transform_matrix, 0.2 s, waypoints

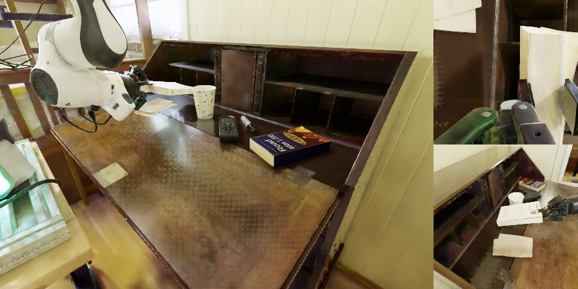R 434 32 109, 86 45 -23, 23 7 97, 25. Camera 88 -655 286, 61 63 -48, 72 -70 0
matrix: -0.453 0.229 0.862 0.434 0.890 0.067 0.450 0.032 0.045 0.971 -0.235 0.109; gripper: 0.025

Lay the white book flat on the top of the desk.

matrix: -0.453 0.238 0.859 0.447 0.891 0.076 0.448 0.041 0.041 0.968 -0.247 0.174; gripper: 0.000
